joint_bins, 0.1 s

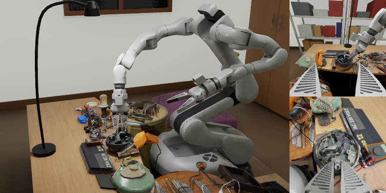R joints 32 1 -109 -46 67 -40 31, 599 142 67, 13 40 -91, 95 -31 0, 19. L joints 128 -3 -8 -164 -6 18 -6, 337 250 232, 93 -2 -37, -1 -100 2, 119. Camera 1014 1693 864, -32 -88 -34, -94 34 0

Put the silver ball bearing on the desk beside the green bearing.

128 127 128 126 128 128 127 38 128 128 128 128 128 128 128 253
